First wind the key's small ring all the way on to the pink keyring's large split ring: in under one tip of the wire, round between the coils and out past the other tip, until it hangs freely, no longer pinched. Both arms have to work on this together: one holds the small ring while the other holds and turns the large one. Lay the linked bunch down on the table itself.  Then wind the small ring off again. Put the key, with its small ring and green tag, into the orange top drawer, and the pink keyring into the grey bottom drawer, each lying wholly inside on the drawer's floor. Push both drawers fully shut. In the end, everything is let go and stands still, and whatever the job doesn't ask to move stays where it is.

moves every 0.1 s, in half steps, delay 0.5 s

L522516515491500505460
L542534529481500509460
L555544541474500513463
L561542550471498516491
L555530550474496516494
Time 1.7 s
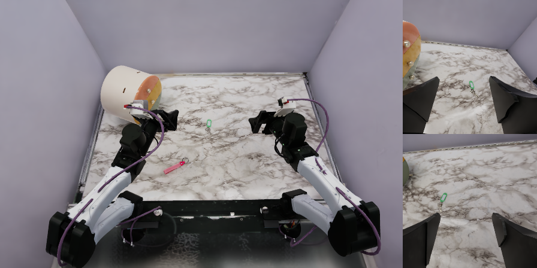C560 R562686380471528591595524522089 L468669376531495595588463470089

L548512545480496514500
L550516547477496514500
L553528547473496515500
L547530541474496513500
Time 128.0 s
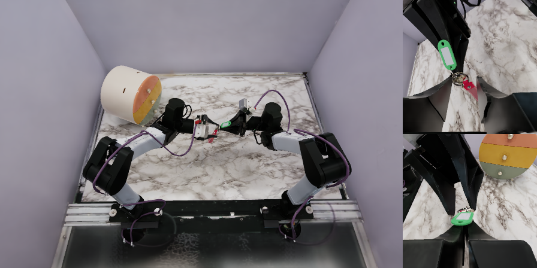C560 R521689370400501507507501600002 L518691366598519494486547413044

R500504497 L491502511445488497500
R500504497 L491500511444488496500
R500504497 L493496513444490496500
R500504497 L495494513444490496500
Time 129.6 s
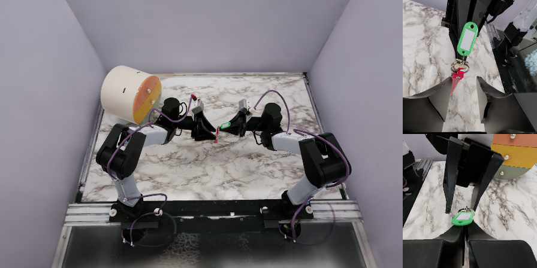C560 R521690369400501505505502600002 L516695367600506492495458409044

L505468526497492494500
L506470527506492494500
L506474527507492496500
L506476527509490497500
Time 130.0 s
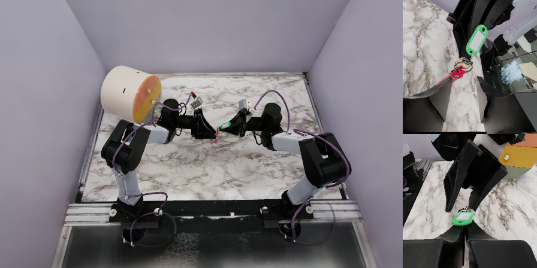C560 R521690369400501505505502600002 L516696367600502492495435424044

L505480526509492497500
L504488518506492497500
L501494513503494500500
L501498507
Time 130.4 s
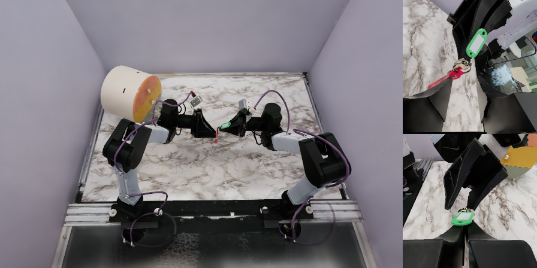C560 R521690369400501505505502600002 L516694367600501491494432427044

L501500504
hold
hold
hold
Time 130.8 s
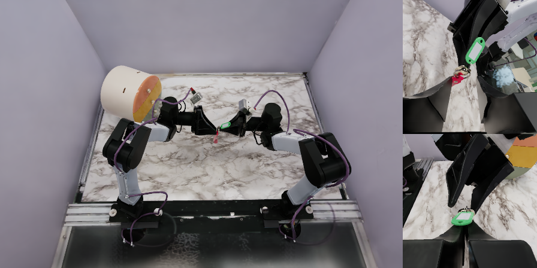C560 R521690369400501505505502600002 L517692370600500493495434425044

hold
hold
hold
L499496499
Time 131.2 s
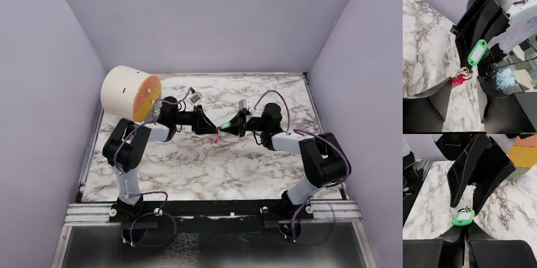C560 R521690369400501505505502600002 L517692370600500495496434425044

L500496497
L504494499
L507494499
L511492500
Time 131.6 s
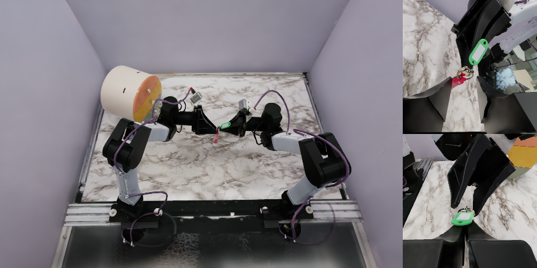C560 R521690369400501505505502600002 L517693370600500495496434425044

L514494498
L513496496
L510500496
L509502495
L509502495
L509502495
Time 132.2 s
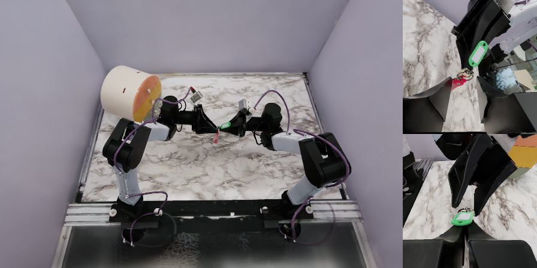C560 R521690369400501505505502600002 L517691371600500495496435424044

L509500495
L507502493
L504502496
hold
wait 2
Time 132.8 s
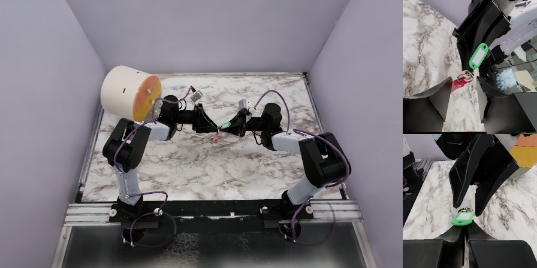C560 R521690369400501505505502600002 L518691371600500495496435424044

L500502500499500499492
L500502500499500499492
L500502500499500499484
L500502500500500500484
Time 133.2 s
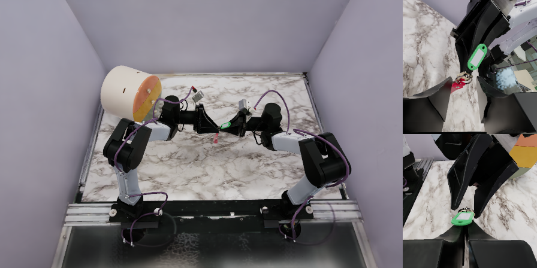C560 R521690369400501505505502600002 L518691371600500495496435424044

L500504500500500500484
L499504499499500501484
L499504499497500500492
L499504499497500500492
L499504499499500501492
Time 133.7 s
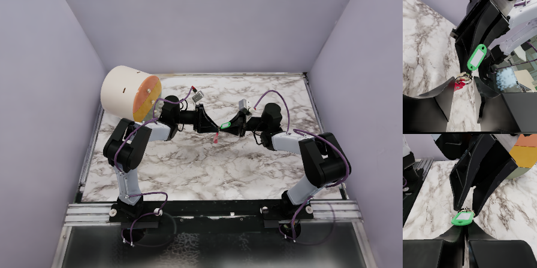C560 R521690369400501505505502600002 L518691371600500495496435424029

L499504499
L499506499
L499506499
L499504499
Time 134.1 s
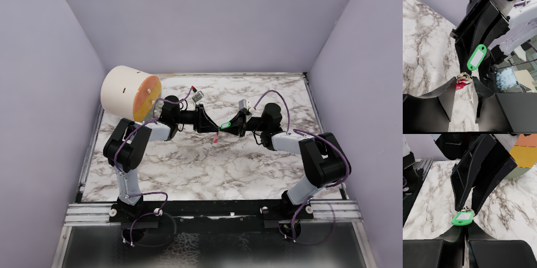C560 R521690369400501505505502600002 L518691371600499495496435424029

L500504500
L500504500
hold
hold
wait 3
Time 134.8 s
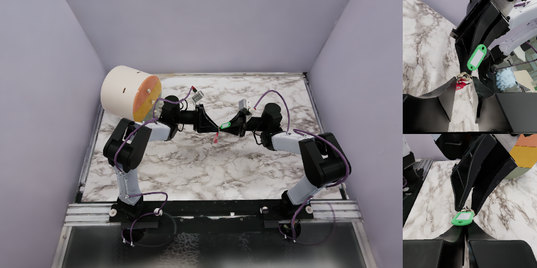C560 R521690369400502505505502600002 L518691371600500495496435425029

L497496497516500499490
L497494494533500497490
L497490491545500496490
R500496503 L497486489554500496490
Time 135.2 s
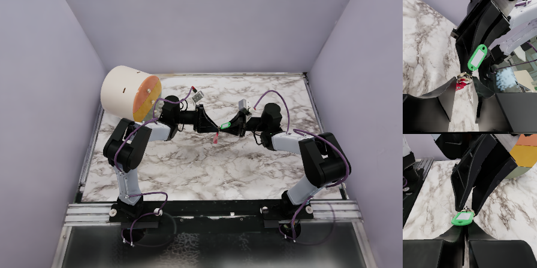C560 R521690369400502505505502600002 L518691371600500495496435424029

R500494503 L497486489544500497490
R500494503 L497486491530500497490
R500494503 L499488493517500498490
R500494503 L497488494510500499490
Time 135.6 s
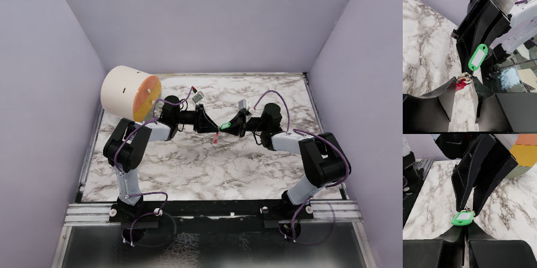C560 R521691369400502505505503600002 L518692371600500495496441419029

R500494503 L497488494507500499490
R500494503 L499488493
R500494503 L499490493
R500496503 L499492496
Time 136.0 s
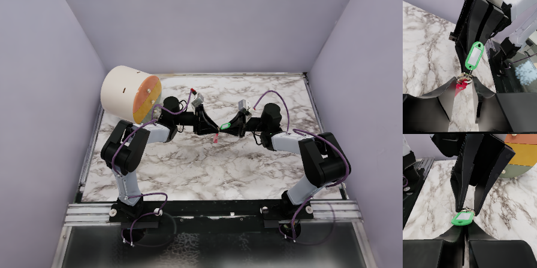C560 R520691369400502505505503600002 L518691370600500495496455411029

R499496501 L500494497
R499496501 L499496499
hold
hold
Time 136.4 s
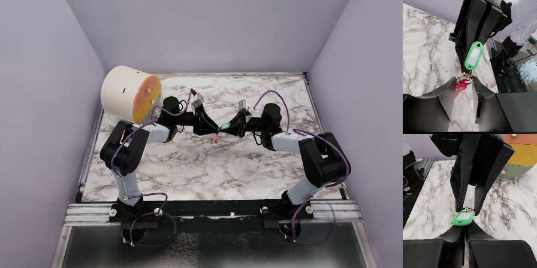C560 R520690369400502505505503600002 L518691370600500495496458409029

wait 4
L500500497516500499490
L500498494531500498490
L502500493547500497490
L503500492555502497490
L504502493560502496490
L504502493561502497490
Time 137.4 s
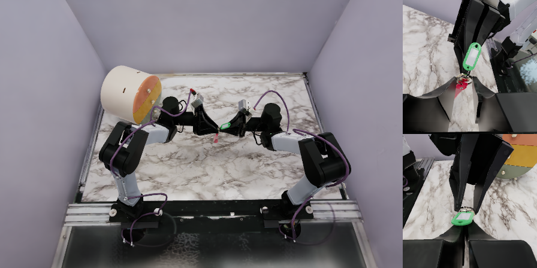C560 R520690369400502505505502600002 L518690370600500496496459409029

R503500503 L505504490561502497490
R501500504 L505504490564502497490
R501500504 L506506489562504496490
R503500506 L505506487562504499490
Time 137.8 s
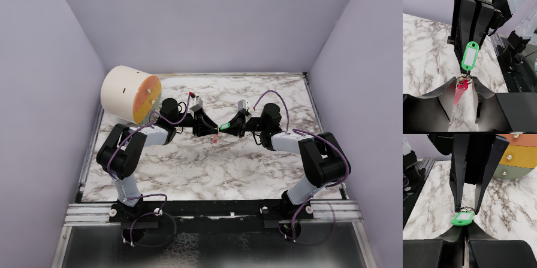C560 R520690368400501503503502600002 L518690369600500496496479402029

R503500506 L505506487561506497490
R503500506 L506508486562506499490
R503500506 L506508486545506498490
R501500504 L506508486530506499490
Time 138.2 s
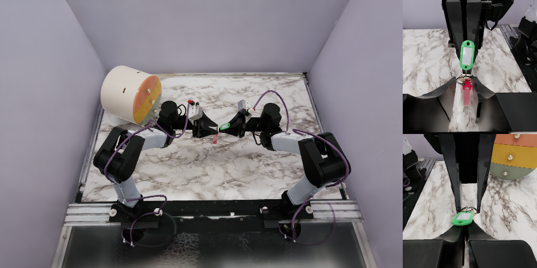C560 R520690368400501503503502600002 L518690369600500498498507400029

R501500504 L506508486514508500490
R501500504 L506508486506508500490
R501500504 L506508486503508500490
R501500504 L506508486501508501490
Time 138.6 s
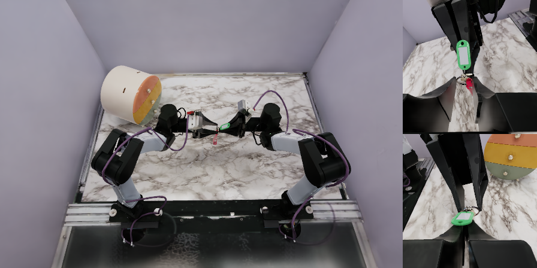C560 R520690368400501503503502600002 L518690369600500498498534406029

R501500504 L506508486500508500490
R501500504 L505508487499506501490
R501500504 L505506487499506501490
L505506487499506501490
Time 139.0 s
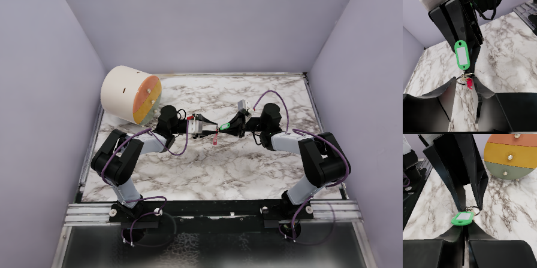C560 R520690368400501503503502600002 L518690369600500499499540408029

L505506487497506500490
L503506489496506501490
L503506489496506501490
L505506490496506501490
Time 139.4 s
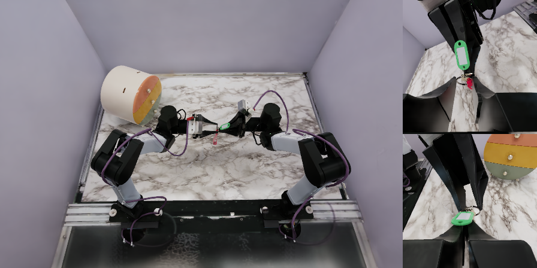C560 R520690368400501503503502600002 L518690369600500498498541409029

L505506490496506501490
L505506490496506501490
L503504492496506501490
L503504492496504501490
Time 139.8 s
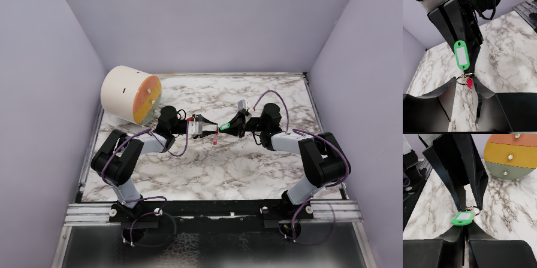C560 R520690368400501503503502600002 L518690368600500498498542409029

R500498503 L503504492
R500496503 L503502492
R500498503 L502502493
R500496503 L502502493
R500498503 L502502493
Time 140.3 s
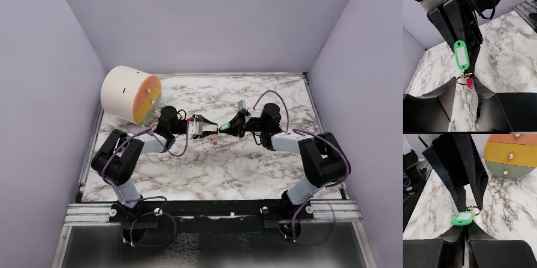C560 R520690368400502503503503600002 L518690368600500498498541409029

R500498503 L502502493
R500498503 L502502493
R500498503 L502502493
R500498503 L502502493
R500498503 L502502493
R500498503 L502500493495504513490
R500498503 L502500496491504525490
R500496503 L502498496488502536490
R499496501 L497498494488500542490
R497496500 L496498493493500545490
R497496500 L494500494500498547490
R497498500 L493500493503498535490
R496498498 L490502493505496526490
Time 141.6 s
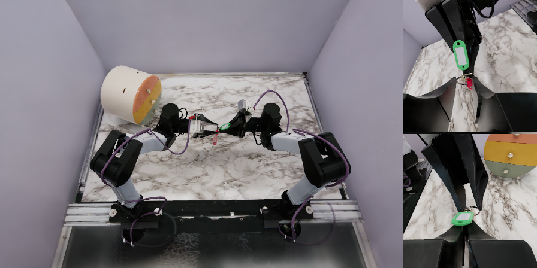C560 R520690368400502503504504600002 L518690369600508496494537407029

R494498497 L490502493507496516490
R494498497 L490500493505496511490
R494498497 L490498495503496509490
R496498498 L490498495503496509490
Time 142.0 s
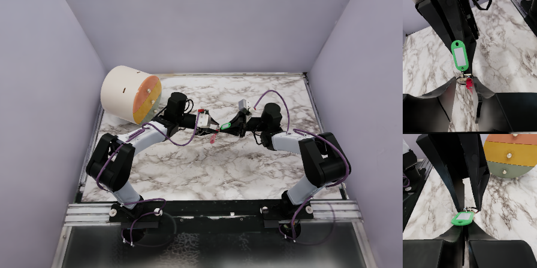C560 R521690369400502504504504600002 L519690369597525494486530406029

R496498498 L490498495501496507490
R496498498 L490498495501496507490
R496498498 L490498495501496507490
R496498498 L490498495501496507490
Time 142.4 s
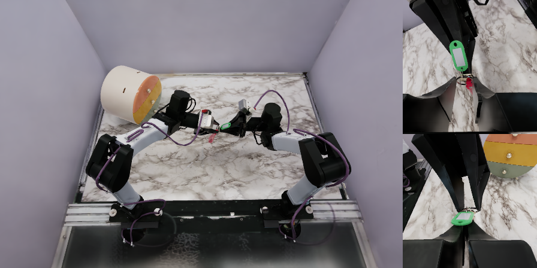C560 R521690369400502504504504600002 L519690369596528494485532407029

R496498498 L490498495501496507490
R496498498 L490498495501496507490
R496498498 L490498495501496507490
R496498498 L494498494501496507490
R496498498 L500496494501496507490
R496498498 L502498493504498507490
R496498498 L504496493510498507490
R496498498 L505498490520502506490
R496496498 L505498490531506506490
R494498497 L503500489527506505490
R494496497 L502500487521504505490
R492496497 L502500487514502503490
R492496497 L500498486511502503490
